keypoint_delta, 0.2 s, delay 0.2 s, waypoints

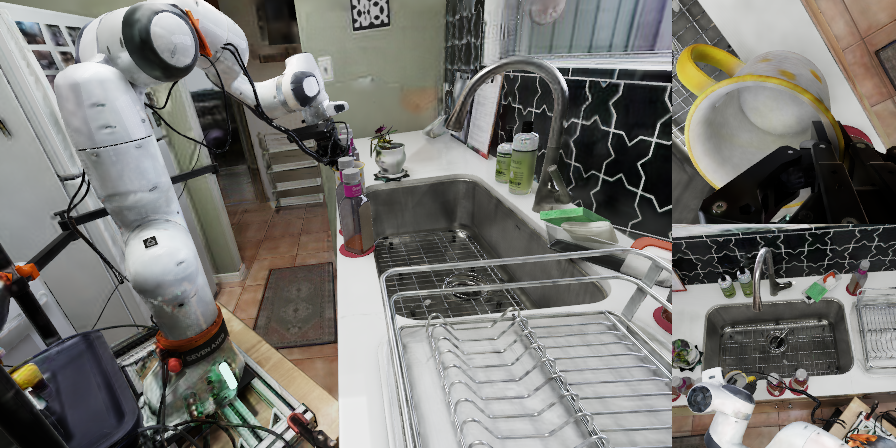R -32 311 999, 20 98 2, -81 15 57, 9. Camera 675, -6 44 90, 99 13 0

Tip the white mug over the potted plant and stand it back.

R490534480493501501508498492
